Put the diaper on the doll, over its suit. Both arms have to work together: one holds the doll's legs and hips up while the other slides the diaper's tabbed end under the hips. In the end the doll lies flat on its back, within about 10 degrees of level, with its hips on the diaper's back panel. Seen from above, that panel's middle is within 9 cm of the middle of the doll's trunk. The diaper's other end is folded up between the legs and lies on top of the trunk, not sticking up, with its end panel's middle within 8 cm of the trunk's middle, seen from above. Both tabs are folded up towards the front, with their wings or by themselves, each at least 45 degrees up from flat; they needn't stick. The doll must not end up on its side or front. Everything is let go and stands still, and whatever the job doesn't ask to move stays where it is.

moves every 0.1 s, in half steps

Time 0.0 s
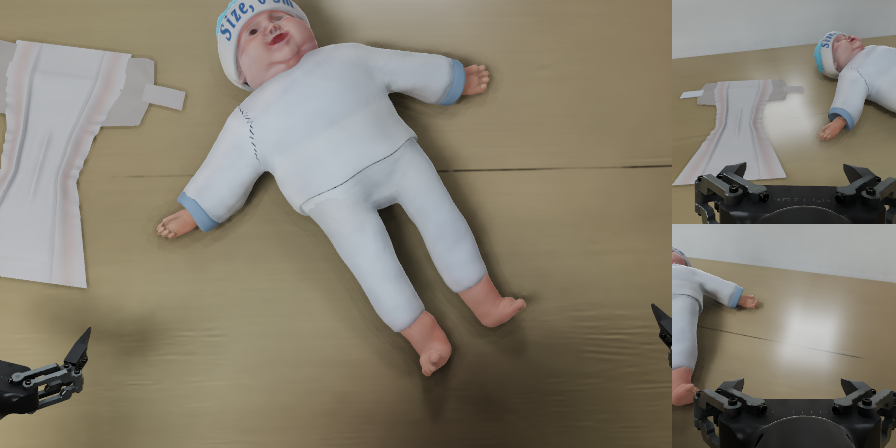C571 R595705306478559577596499529103e599656159 L427707299517560578597501478104e447670157

R488498503498484496492 L495504514496500500500
R477496506497468494491 L489510529492498501500
R479496508497464490485 L486508539492498503500e431512530
R479498508495464489489e598464545 L488508539494498501500e372454512
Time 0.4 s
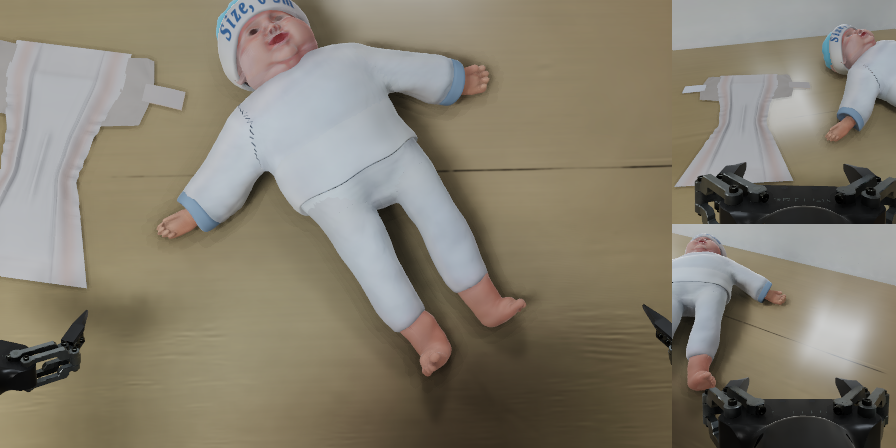C571 R590704307465562570587496548091e611653164 L425708305515563576598500480104e437670161

R477496510495462491485e599460556 L489512535492500503494
R477498508495462489489 L489522527488502503494
R479498508497464490484 L489518529488500503493e373430544
R477496510497464492489 L487518531490498503500e387434552
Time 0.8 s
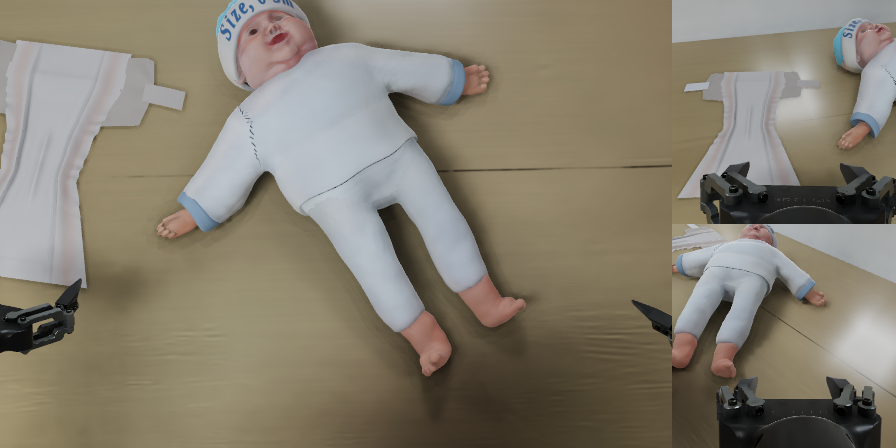C571 R584703309451567555570492571073e629646177 L423711312514568572598500481097e409656168

R479496510497464492485 L489518531490500503500
R477496510497462492490e569460581 L487518531490500503500
R477498510495462491485e566456587 L485512535492498503495e428456565
R477500508495464489489 L485512535492498503495e433454568
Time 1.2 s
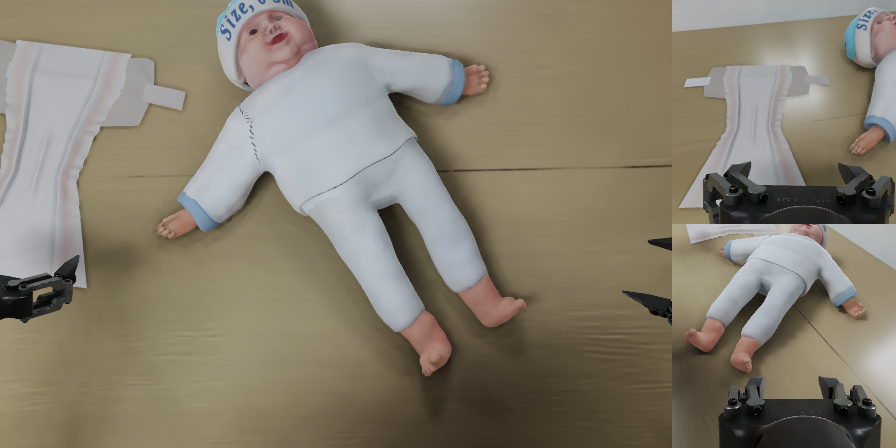C571 R578703310443572539548491587056e642639194 L421714319512573567598500482093e393647180

R477498508497464490484 L485514533490500503494
R475496508495462491489 L484512537490498501500
R477496510495462491485 L482510539492498503500e453460572
R479498510497464490489 L482510537492498503500e455450574
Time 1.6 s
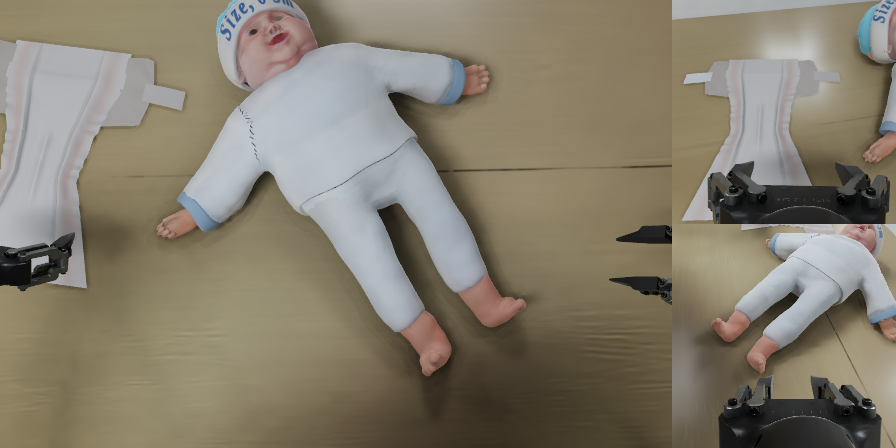C571 R572702312439577520521492597039e651627215 L418716326511578562599499483089e384640194

R479500508495464489484 L484512537492498503500
R477500508495462491489 L482512539492498503500
R481500510495462489485 L482510539492498503494e463418589
R481502508495464489490 L480508538492498503494e466378609
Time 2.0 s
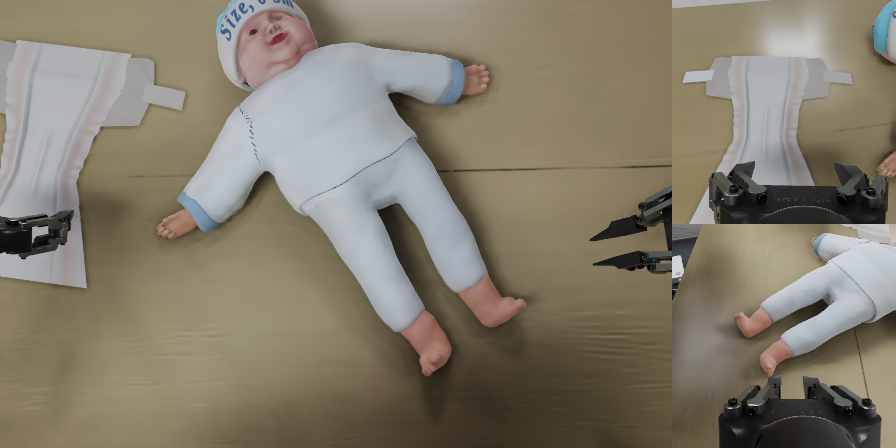C571 R567701313441581501493494600021e652608239 L417719333510582557599498485086e377627211

R479504508495464489486 L479510536491498505493
R481506506495466489490 L477512532491498505500
R489502507499478494494 L478508518493500507500
R491502505498482496491 L487514511494500501500
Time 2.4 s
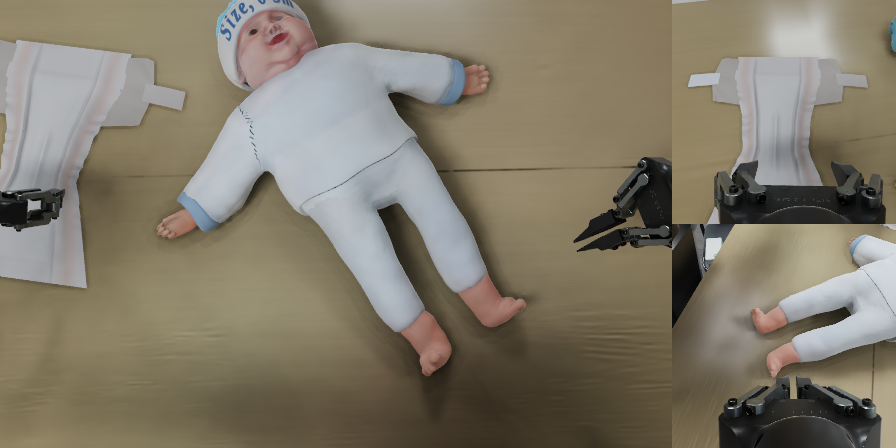C571 R563701314447584487472497596005e646595258 L414720338508585553599499486081e376603233

R488502503498480496493 L490508517494500501500
R485498507500480496500 L490504523
R492500503498486498500 L494504518496500502500
R492502503500488498500 L495504506
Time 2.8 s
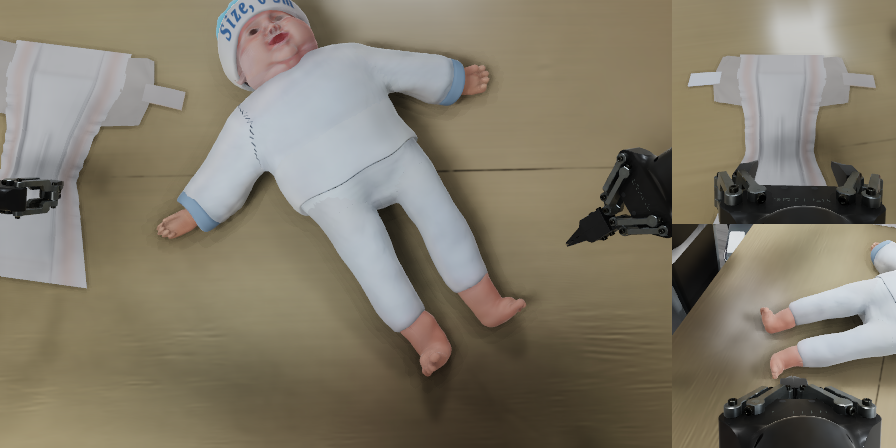C571 R560701315451585480460499592000e642592266 L412722342507586550599500486081e377599240

R492502503504488498500 L498500504
R490500503506486499500
R488500503504486498500
R488500503504486498500
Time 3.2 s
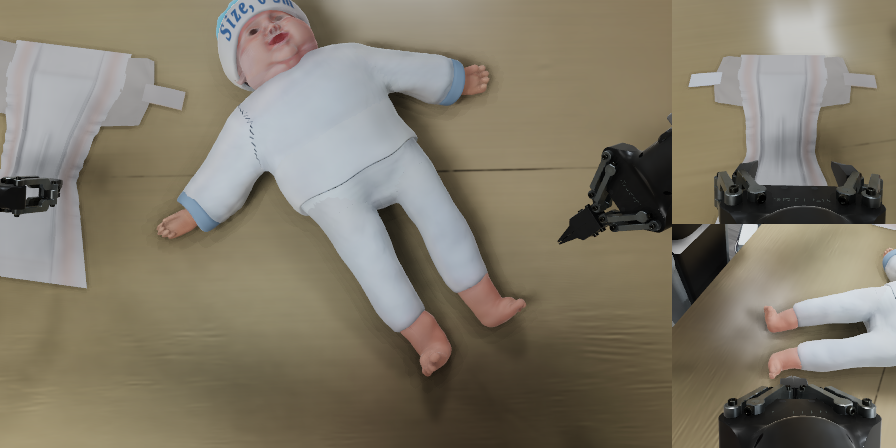C571 R558701316455586479452496587000e640590269 L412722342507587550599500486081e377599240

R494500503504490498500
hold
hold
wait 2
R488502503504486498500
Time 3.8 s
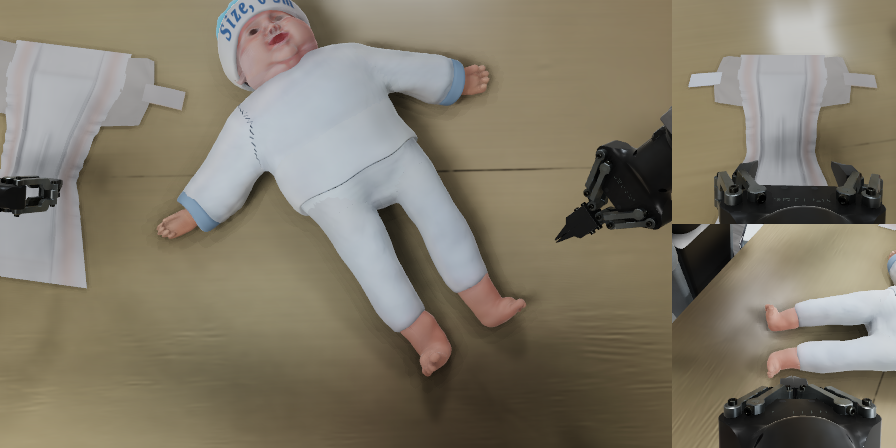C571 R558701316456587478447495585000e638589272 L412722342507587549599500486081e377599240

R477502508510472497500
R473500511512466497500
R473502510512466497500
R473502510513466495500
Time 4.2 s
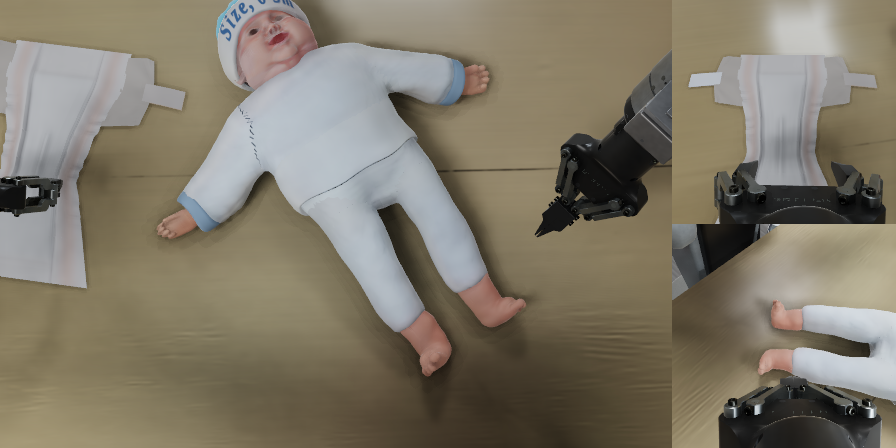C571 R552702318464590476428490569000e632587279 L412722342507587550599500486081e377599240

R473502510513466495500
R471502509512466497500
R471504509510466497500
R473504510511466495500
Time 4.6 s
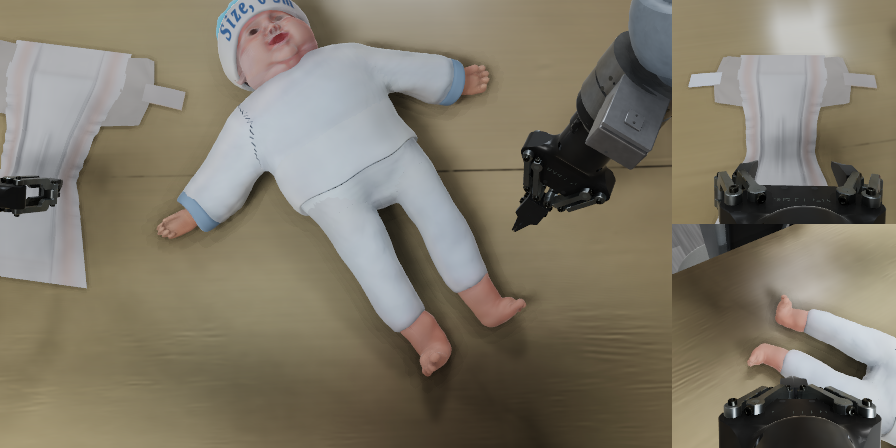C571 R547702319473593476413487547000e624585286 L412722342507587550599500486081e377599240

R473504511513466495500
R471502509512466497500
R471502509512466497500
R471504509512466497500
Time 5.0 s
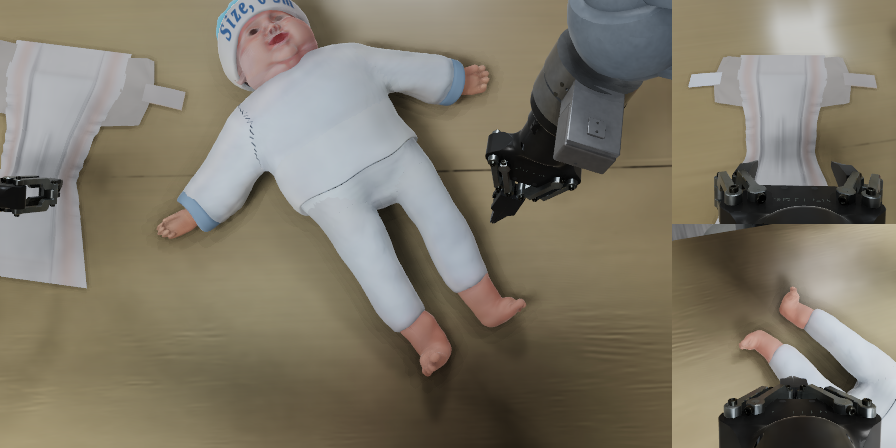C571 R541703322482596480404486523000e617584292 L412722342507587550599500486081e377599240

R471504509512464497500
R471504507511464495500
R471502507511466495500
R471504509512466497500e476510520
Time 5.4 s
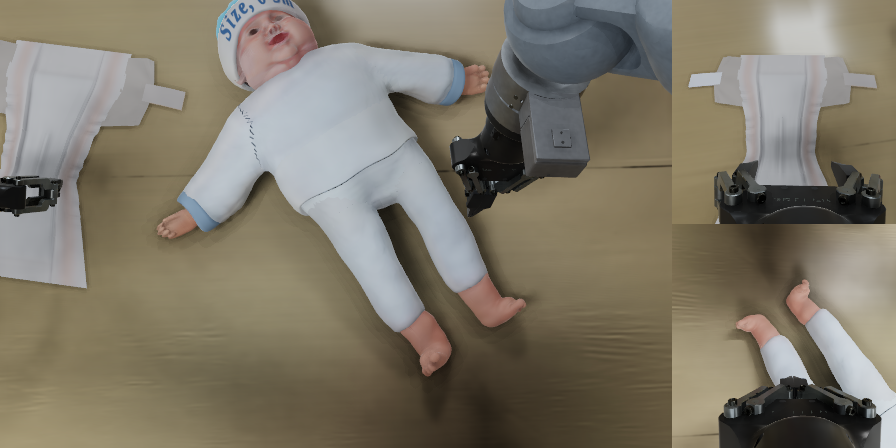C571 R535704324490598485401489496000e610583297 L412722342507587550599500486081e377599240

R471504509512466497500e478512518
R469504505510466497500
R469502507510466497500
R473504506510468497500
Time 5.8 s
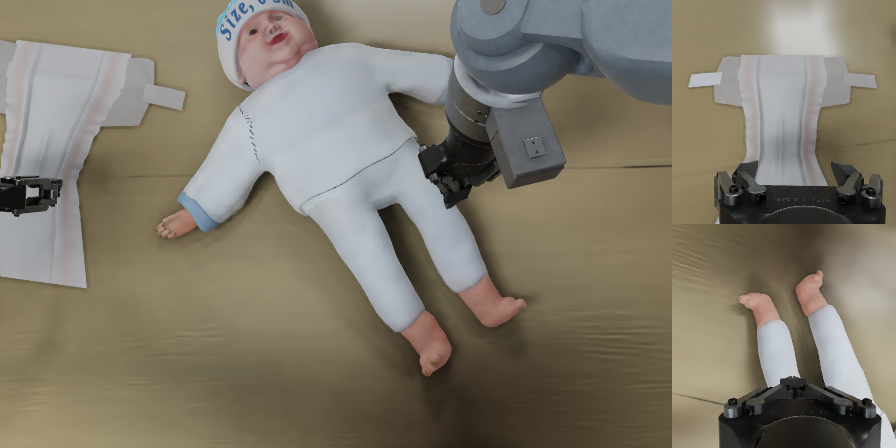C571 R530704326495600492405493470000e605585301 L412722342507587550599500486081e377599240

R478504504508474497500
R482502502506480497500
R490500501504488498500
R490502499504490500500
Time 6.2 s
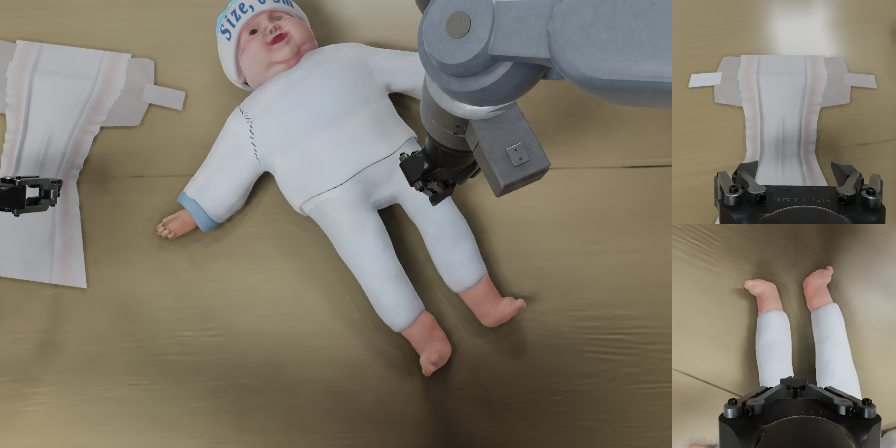C571 R527705327498600496409496458000e601585303 L412722342507587550599500486081e377599240

R490502501504488498500e484488502
R488502501504486498500e476482504
R493500505504488498500
R496500504504488498500
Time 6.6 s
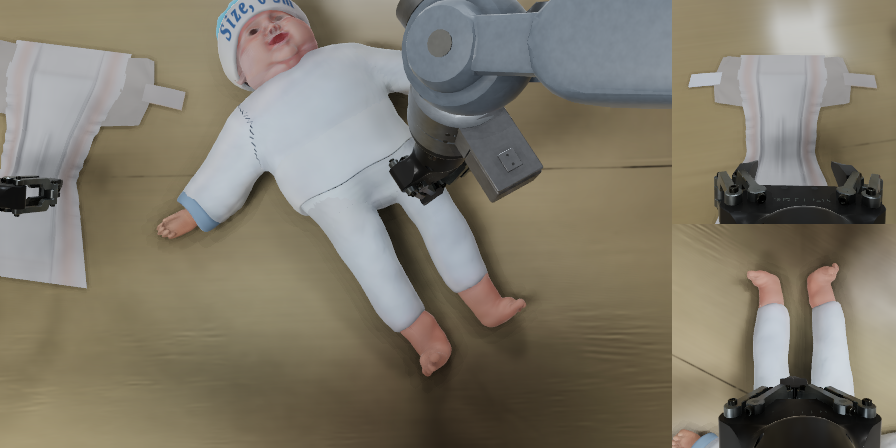C571 R525705328498600499414498450000e598583303 L412722342507587550599500486081e377599240

R496500502504490498500
R496500498e486486501
Re488486499
R504500504
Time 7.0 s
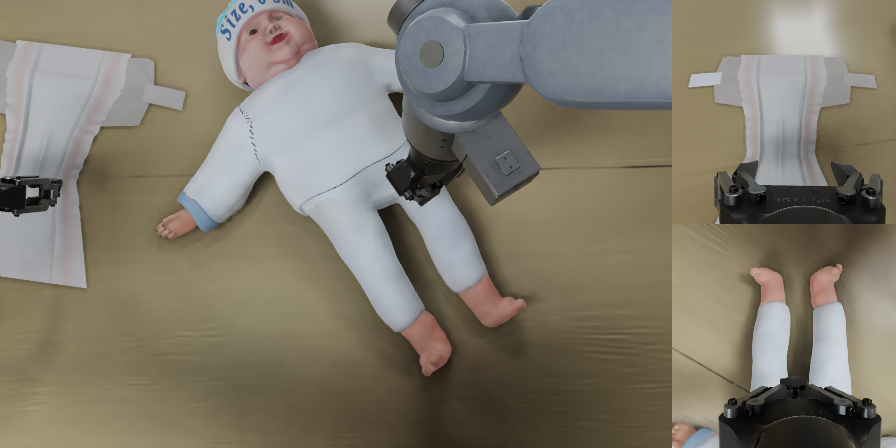C571 R524705327499600500416499446000e596582304 L412722342507587550599500486081e378599241

hold
hold
R492528495 L495516510
R485556487 L490534519
R484570476 L484544521
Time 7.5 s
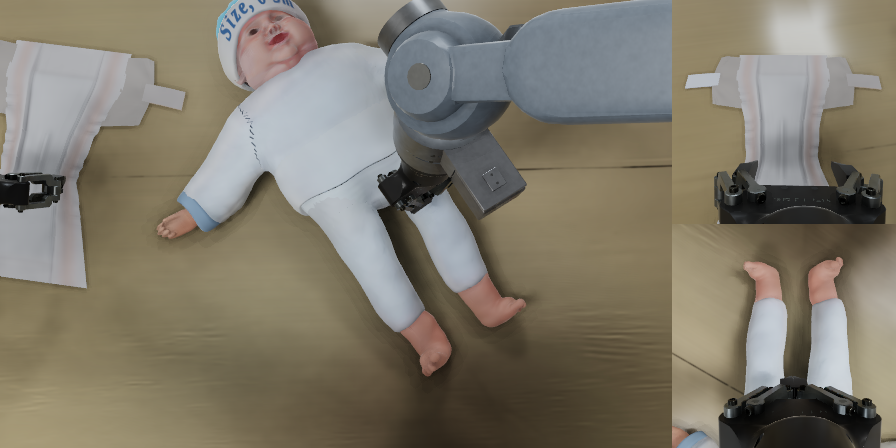C571 R522712326499600501415499447000e594585306 L412726344508586550599500486081e379598246

R490562483e468526519 L482550520
R495552491e472518515 L482550522500498500500
R500536498 L485538515
R500532498 L489526505
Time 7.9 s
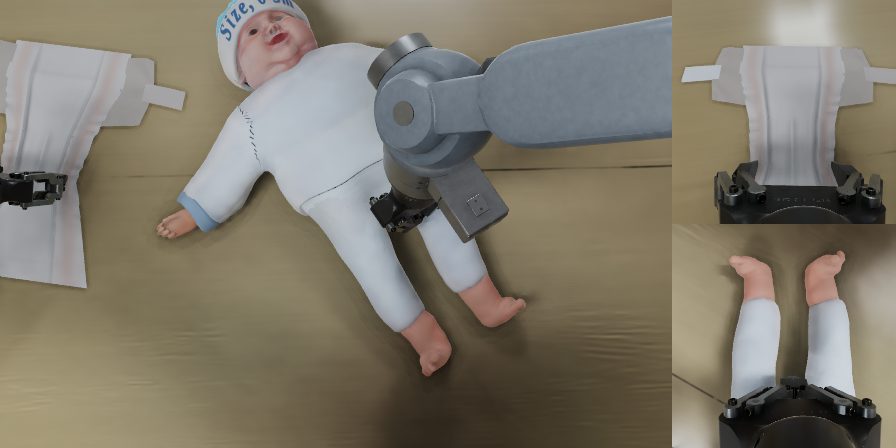C571 R521721325499600500415499447000e590590309 L409734348507586550599499487081e381600255

R498532498 L496520502
R500530496 L500518500
R500520498 L500512498
R500516500498500500526 L500506500
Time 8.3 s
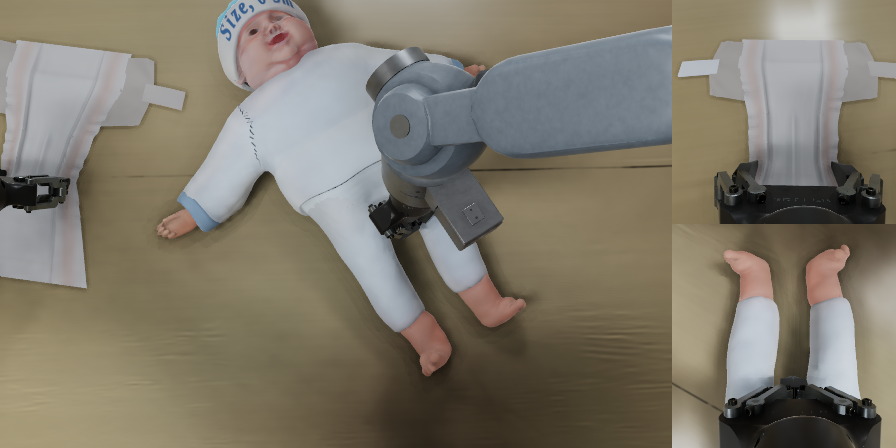C571 R520726325499600500415499447002e589593310 L409737348507586550599499487081e382601257

R500516500500500500526
R502516498500500500521
R502514498500500500506
R500514498e490502503
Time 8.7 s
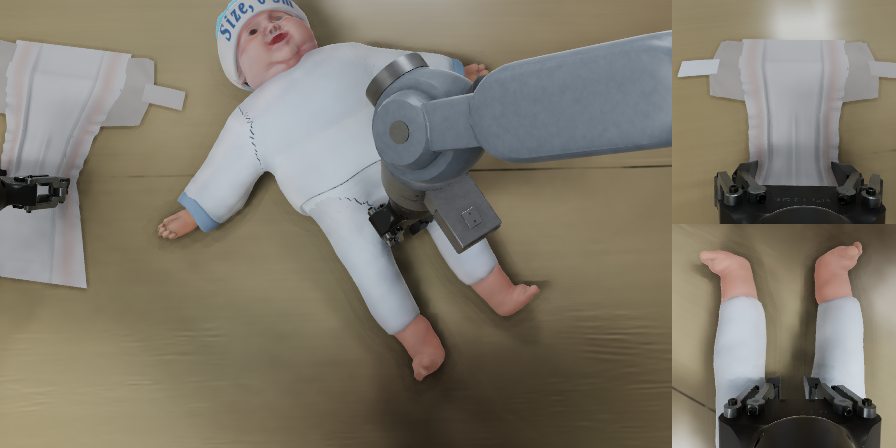C571 R520729324499600500415499447025e588595311 L409737348507586550599500487081e382601258

R500514498e488502503
R502512500
R502508502500500500540 L498500500500500500460
R500506500498500500540 L498500500500500500460
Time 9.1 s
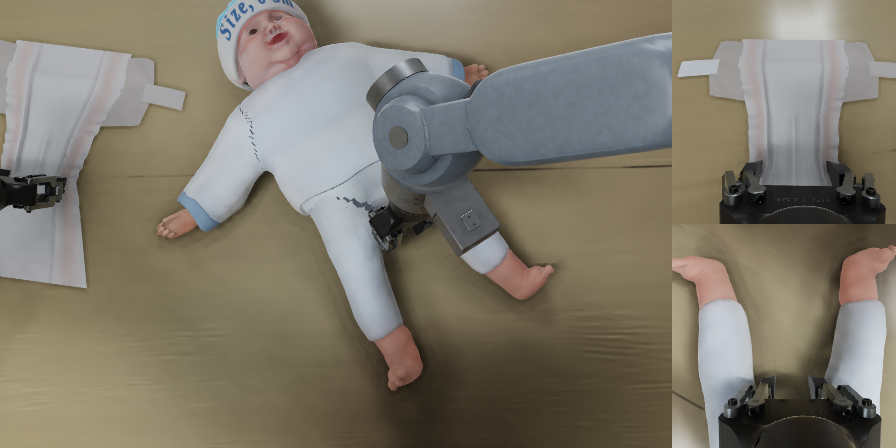C571 R521730325499600500416499447045e587595311 L409737349507586550599499487061e382601258

R498502498498500500540 L498500500500500502460
R500502500500500500540 L496502496500500502460
R500502500500500500537 L498502496500500502460
R500500498500500500524 L498502496498500500460
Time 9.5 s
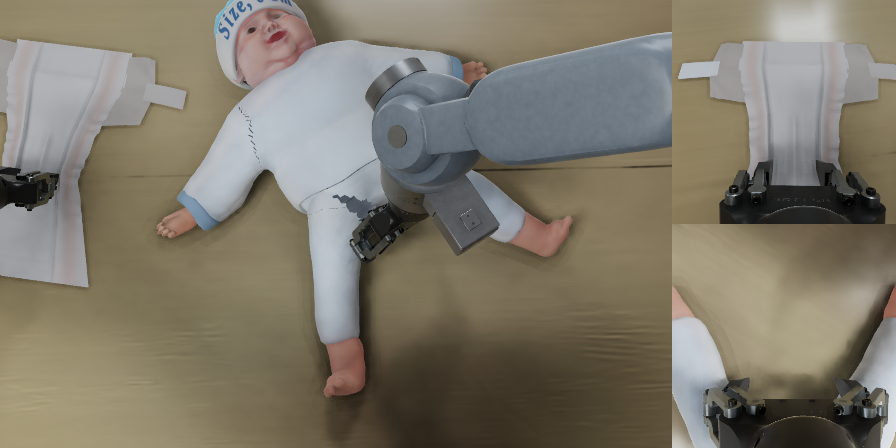C571 R521731324499600500416499446097e587595311 L409737349507586550599500486047e382601258

R500500498500500500511 L498502496498500500460
L498502496
L498502498
hold
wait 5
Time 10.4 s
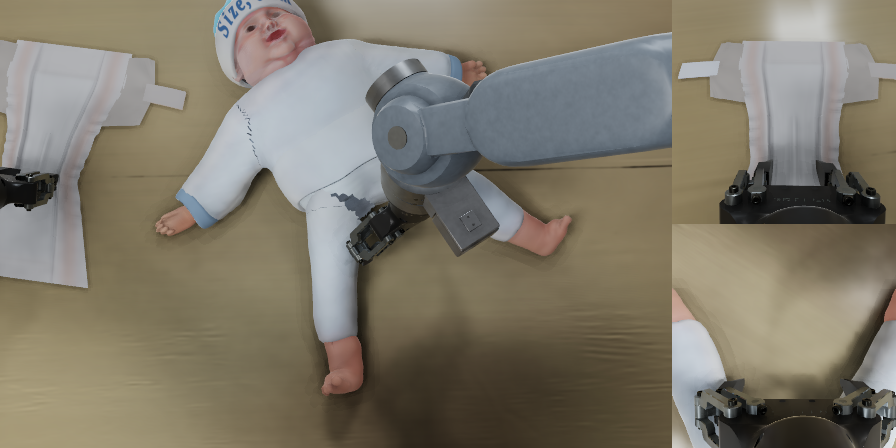C571 R521731324499600500415499447102e587594311 L409737349507586550599500486047e382601258

R500470496500500500495 L500502498500500500506
R501440494500500500495
R500424496500500500491
R500452496500498500491
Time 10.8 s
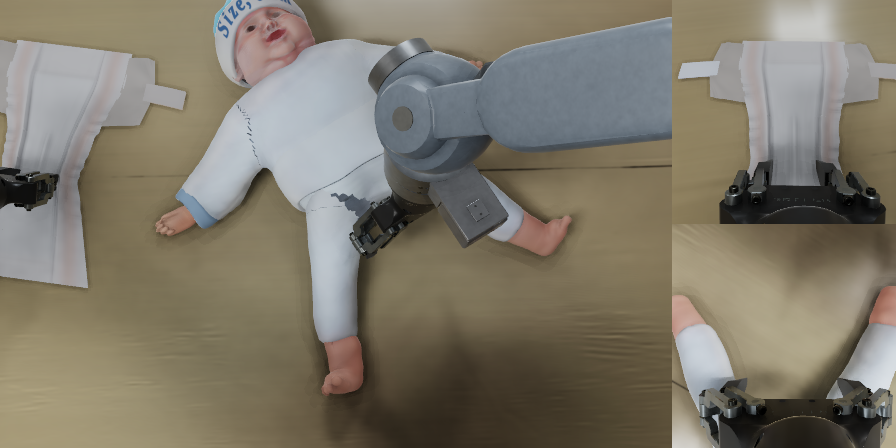C571 R521720323499600500415499447095e589588308 L409737349507586550599500486047e382601258

R488468481506508505491
R479468464509518509491
R467476447511524513491
R461494440513528515491
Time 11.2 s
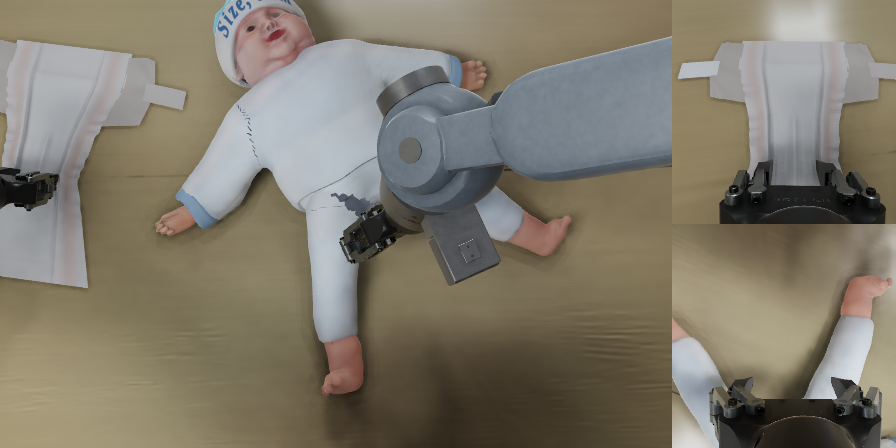C571 R515716318492599509408496461083e591585307 L409737349507586550599500486047e382601258

R458502432513528515491
R458504430513528515493
R459504428511526515495
R461506428511526515500e478552522
